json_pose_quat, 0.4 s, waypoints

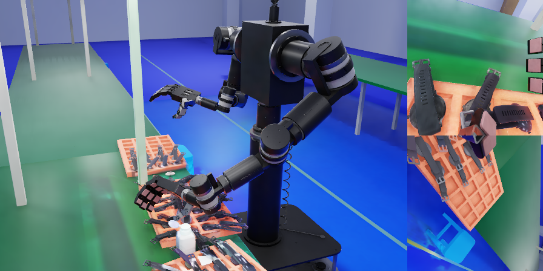R 351 -469 269, 92 2 -38, 2 -100 0, 117, tips -37 84 167, 68 210 227, 65 238 202, 65 257 170. L 598 236 59, -17 -48 -86, -86 49 -10, 91, tips -34 -94 158, 7 -189 193, 0 -215 170, -1 -232 139. Camera 940 1680 945, -32 -88 -34, -94 34 0
{"right": {"position": [0.351, -0.469, 0.269], "rotation": [0.006, -0.831, -0.009, -0.556], "gripper": 0.117, "thumb": [-0.037, 0.084, 0.167], "index": [0.068, 0.210, 0.227], "middle": [0.065, 0.238, 0.202], "ring": [0.065, 0.257, 0.170]}, "left": {"position": [0.598, 0.236, 0.059], "rotation": [0.197, 0.473, -0.841, 0.172], "gripper": 0.091, "thumb": [-0.034, -0.094, 0.158], "index": [0.007, -0.189, 0.193], "middle": [0.000, -0.215, 0.170], "ring": [-0.001, -0.232, 0.139]}}

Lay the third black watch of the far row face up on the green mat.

{"left": {"position": [0.589, 0.230, 0.076], "rotation": [0.186, 0.464, -0.845, 0.190], "gripper": 0.090, "thumb": [-0.033, -0.094, 0.159]}}
